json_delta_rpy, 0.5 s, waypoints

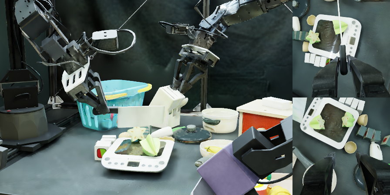R 32 26 172, -30 49 -82, 85 53 0, 36. L -167 158 158, 44 -46 -77, -89 -36 -29, 11. Camera -879 -115 334, 95 24 -20, 24 -97 0

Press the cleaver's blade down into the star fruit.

{"right": {"position": {"x": 0.0, "y": 0.1, "z": 0.1}, "grip": 0.52}, "left": {"position": {"x": -63.7, "y": 13.3, "z": -23.7}, "rotation": {"roll": 7.3, "pitch": -20.1, "yaw": -13.3}, "grip": 0.00}}
